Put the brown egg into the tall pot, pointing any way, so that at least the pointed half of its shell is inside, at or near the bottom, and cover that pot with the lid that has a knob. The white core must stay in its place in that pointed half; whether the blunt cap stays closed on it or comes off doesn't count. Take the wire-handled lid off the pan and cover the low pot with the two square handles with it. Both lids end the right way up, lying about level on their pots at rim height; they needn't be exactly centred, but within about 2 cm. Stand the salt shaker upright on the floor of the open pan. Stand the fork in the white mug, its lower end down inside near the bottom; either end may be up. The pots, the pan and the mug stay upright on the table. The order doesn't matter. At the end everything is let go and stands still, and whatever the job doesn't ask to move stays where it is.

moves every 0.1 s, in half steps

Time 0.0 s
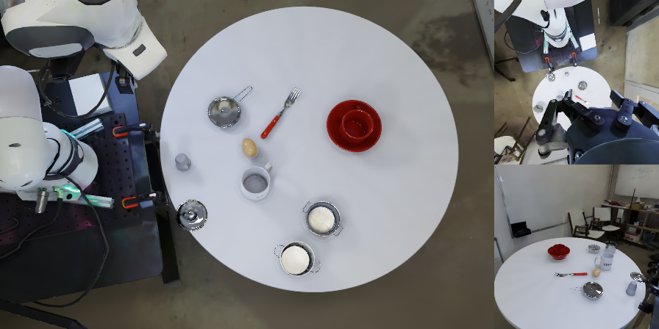C575 R446717358491599514501486599087e337665320

R517524502500488500476
R534550504498476499476
R542562504498470499479
R550574504496464499488
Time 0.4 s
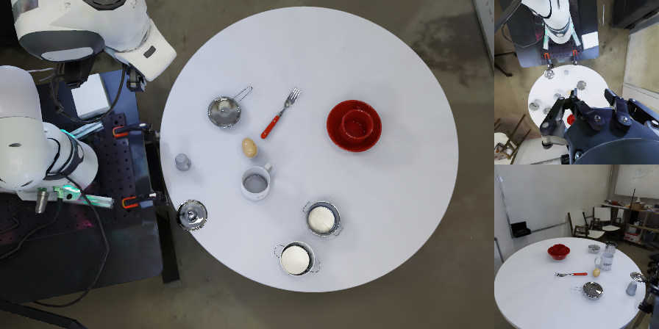C575 R450723359491599513493486599065e340663320

R556580503496460499500
R554572502496462499500
R556574501496460499500
R558576501495458497500
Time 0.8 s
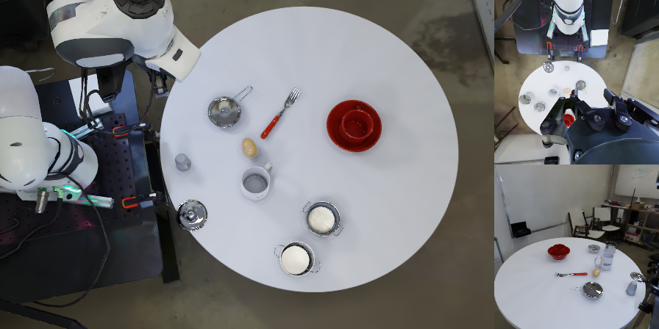C575 R457734360489599510475487596064e348659320

R553570500497462497500
R555572499497460497500
R557576499497458497500
R555570499495462497500
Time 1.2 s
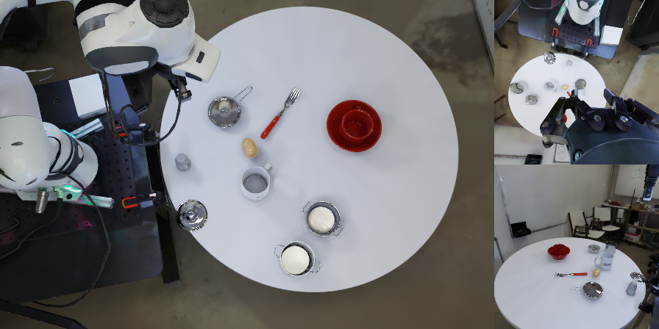C575 R464744360489599508458488590064e357654321

R557574499495460497500
R559576498495458497500
R557570499497462497500
R559574496498462499500
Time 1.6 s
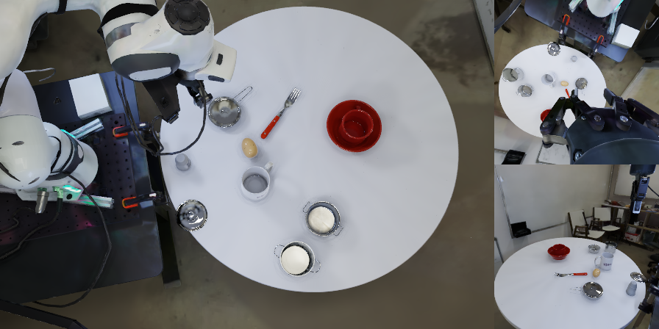C575 R470754360490599505444490582064e367651322

R561576496497460497500
R559570496497462497500
R563572495497460497500
R567574494497458497500
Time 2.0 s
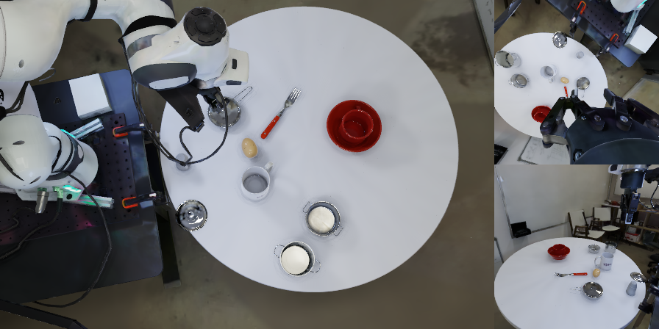C575 R477766359491600503429491569064e379649326

R565566495497462497500
R568568492497460497500
R572572491497458497500
R568566490497462497500
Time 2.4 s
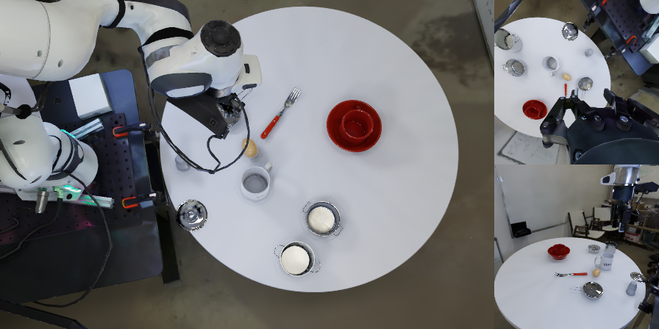C575 R484776358492600501417492555064e391649329

R568572490497460497500
R568576490497458497500
R564572491497462495500
R559578490497460495500
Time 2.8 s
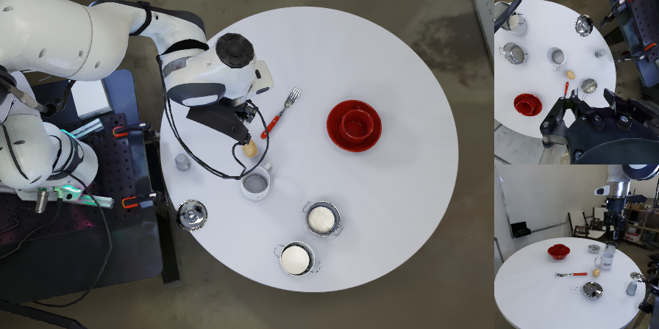C575 R491787357493600500408494539064e403651333

R557584490499458494500
R552578492499462496500
R550584492499462496500
R548588495499460496500
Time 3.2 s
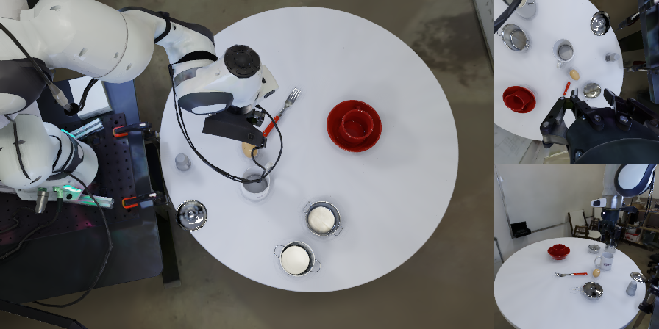C575 R495798356495600498402496521064e414654338

R544582496501464496500
R542586494501464498500
R540592497503462497500
R537584499505466497500
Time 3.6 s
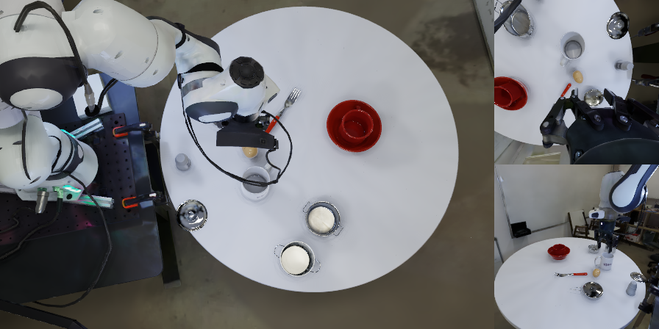C575 R498809355496600497400497505064e423659341

R533590502505464497500
R530588503505464497500
R528584506505466497500
R526562506505476497500
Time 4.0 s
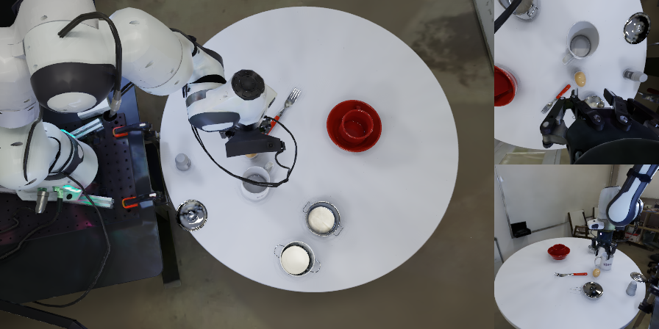C575 R500823354498600498401497486064e434666342

R526552506503480497500
R524544505503482497500
R522540505503482497500
R519536504503482497500
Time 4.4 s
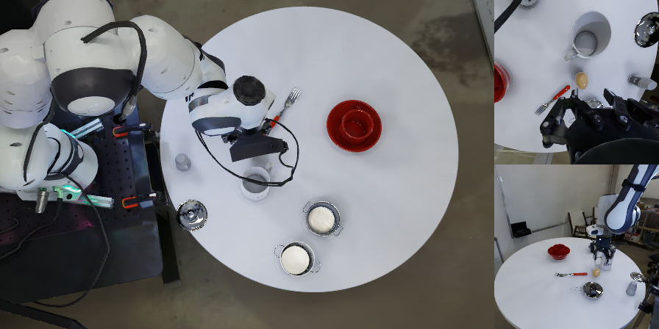C575 R500829355498600498403497478064e439670343

R519532504503484495500
R521528501503486495500
R519526502503488495500
R519524502503488497500
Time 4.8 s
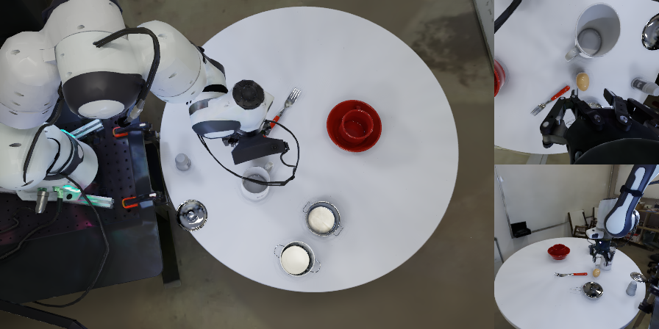C575 R501833355499600499404498473064e441673343

R519524502501488498500
R519518502501490498500
R519512502501492496500
R517508502501494496500
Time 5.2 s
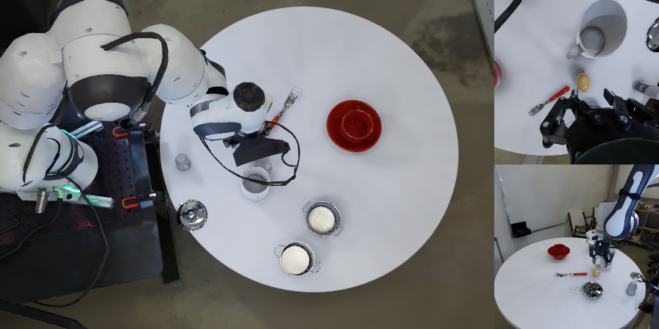C575 R501835355499600499405498470064e443675343

R517504502501494498500
R517502502501494498500
R517502502
R515502501
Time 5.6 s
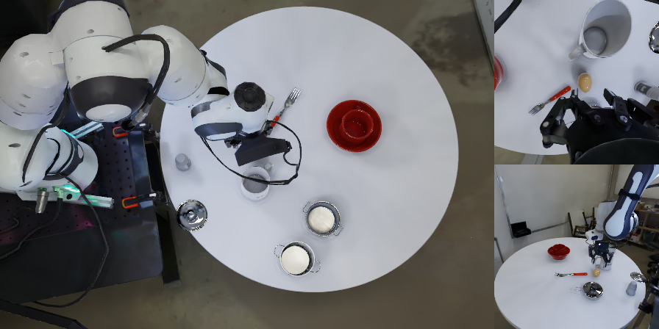C575 R502835355499600500405499469064e444675342

R508502500
R504502499
hold
hold
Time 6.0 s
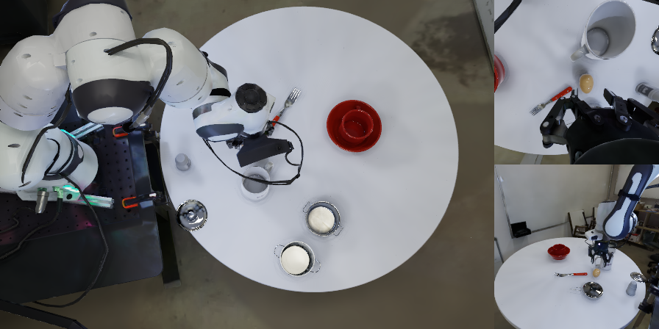C575 R503836355500600500405500468064e445676342

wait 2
R500506502
R502514501500498500500
R503534505
R504554507500494500500
R503560505
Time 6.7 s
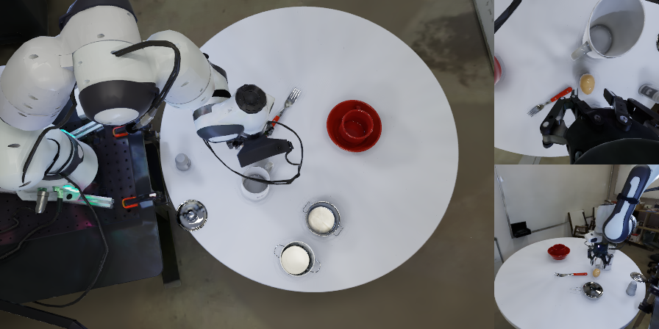C575 R503840356500600500406500466064e447679342

R503560505500494500500
R505550503
R506540501500494500500
R506528501
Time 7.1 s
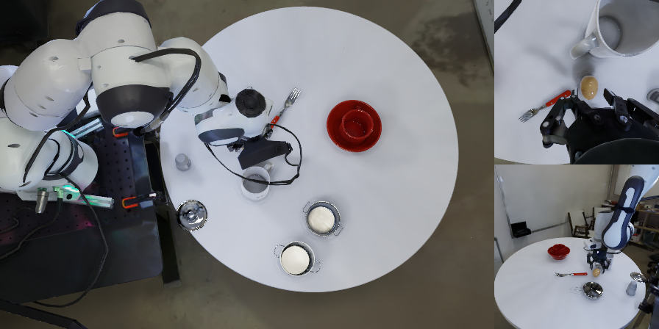C575 R503847356500600500407500463064e451684343

R506520499500494500500
R504512499
R504508499
R504504499500498500492
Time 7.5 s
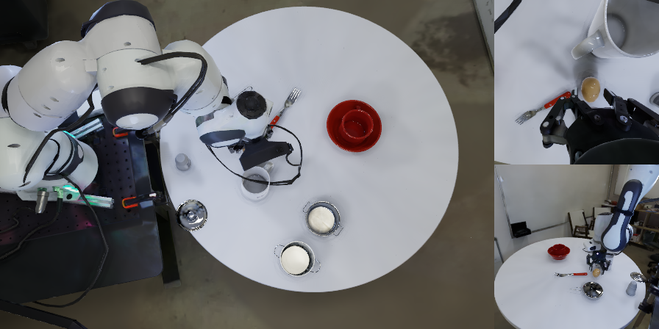C575 R503849356500600500408500462063e452686343

R502502500500500500492
R502500500500500500460
R500500500500500500460
R500500500500500500460
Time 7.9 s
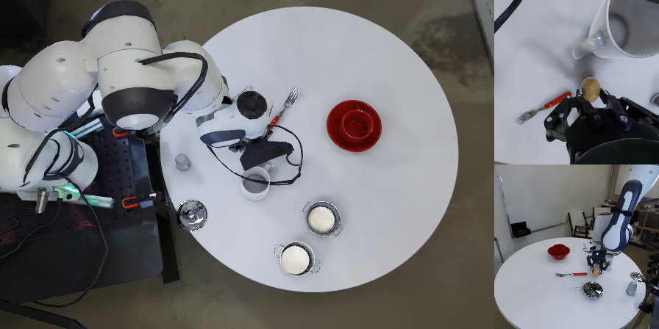C575 R504849356500600500408500461043e452686343

R500500500500500500460
R500500500500500500460
R500500500500500500460
R500500500500500500460
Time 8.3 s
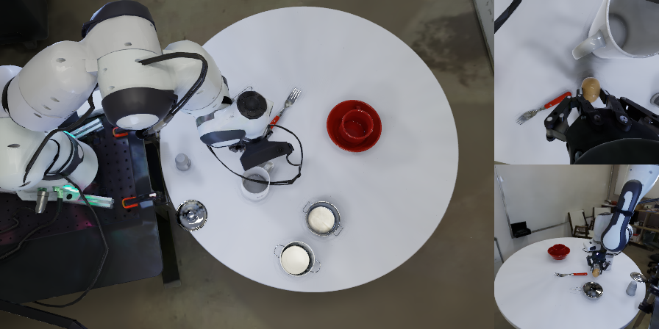C575 R504849356500600500408500461043e452686343

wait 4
R493478497
R489456496
R489410496500496500490
R486364495500494500490
R484330483499492502490
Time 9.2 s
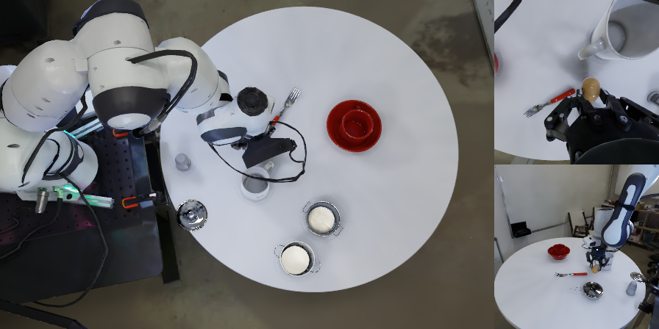C575 R506841357502600501409502460043e449681341

R476358479497494505490
R474354467497494505490
R481372439497492507490
R493378411499490506490
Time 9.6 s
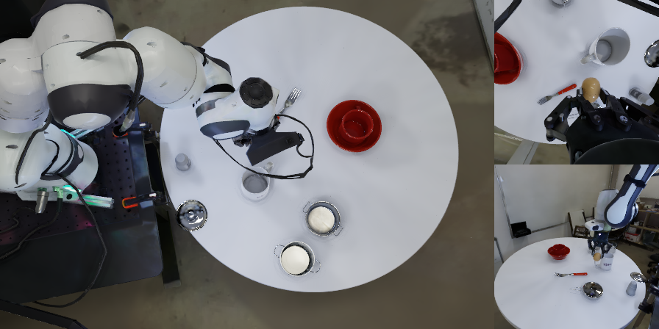C575 R508822352502600500410502456043e438669336

R502406395499492506490
R504436394499494506490
R504462406499494506490
R500478438501496506490
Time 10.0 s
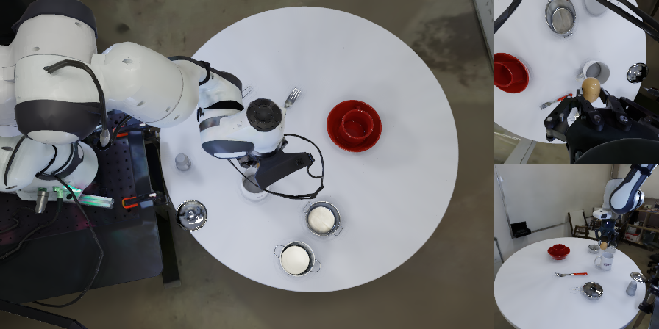C575 R512813335503600499412502453043e432664329

R507486443501496506490
R512488440501496506490
R520490429502494508490
R517494441502496508490
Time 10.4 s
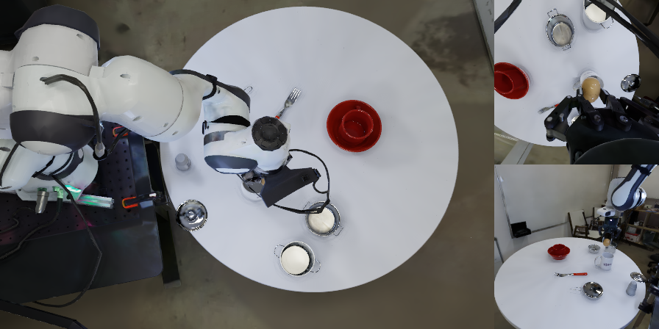C575 R515812324503600499413502450043e432664325

R520498438502496508490
R524500437501496506490
R528502428501496506490
R521502440504498507490
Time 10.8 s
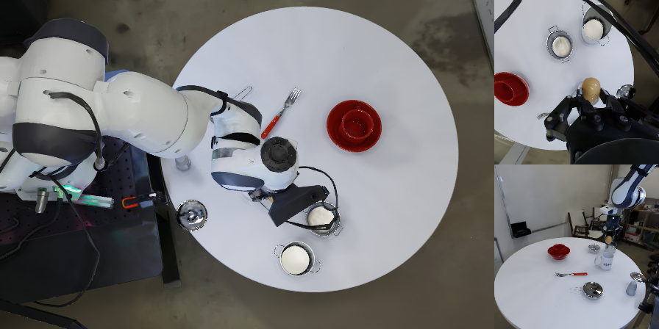C575 R519811313503600499414502448043e434666321

R522502435504496507490
R525500432504496507490
R530500427503496505490
R525500443503498505490
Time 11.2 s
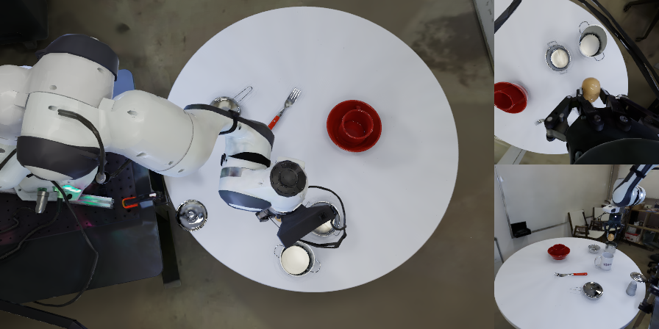C575 R523812301503600498416501446043e436669317

R525502441504498507490
R526504438504496507490
R532502429504496507490
R527502442503496505490
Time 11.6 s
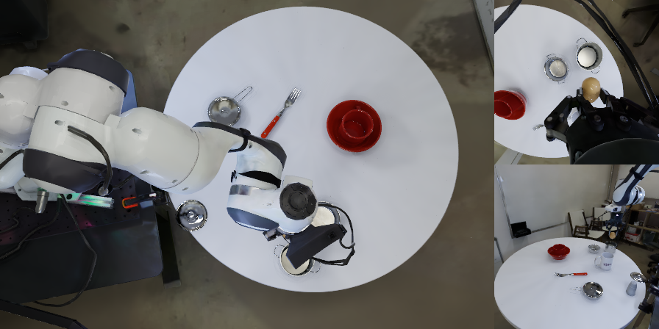C575 R528812290502600498417501444043e439672312

R527512440503496505490
R529522440503496505490
R530528435504496507490
R526526446504496507490
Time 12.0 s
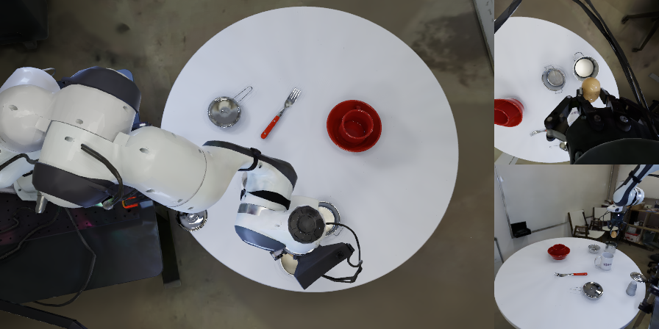C575 R531814279502600498418501442043e442677308

R522534462505496505490
R515540478505496505490
R512540491503498505490
R512536497503498505490
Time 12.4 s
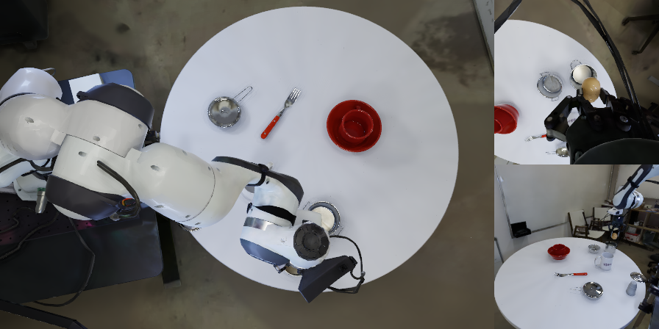C575 R533820274501600499419500441043e445682304

R512530499
R510522498
R508518498
R507516496
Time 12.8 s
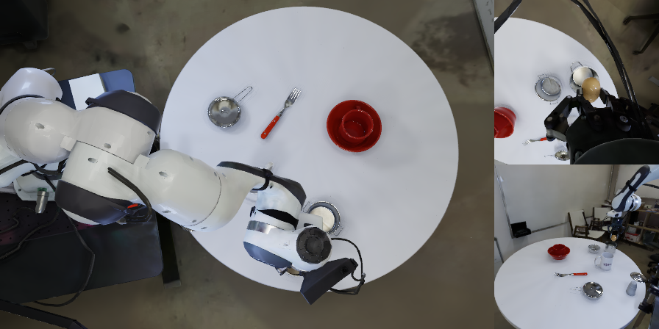C575 R534824273501600499420500440043e447686303

R507516496
R507516496502498501490
R506510499
R505506503
